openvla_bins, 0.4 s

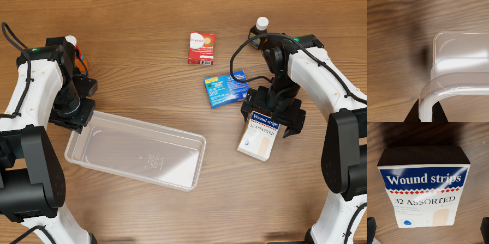R 202 8 894, -10 57 81, 92 37 -14, 97. L -256 13 881, -3 50 87, 97 22 -9, 9. Camera 923, 0 -33 -94

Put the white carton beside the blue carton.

127 141 145 127 128 126 255 128 128 128 128 128 128 0
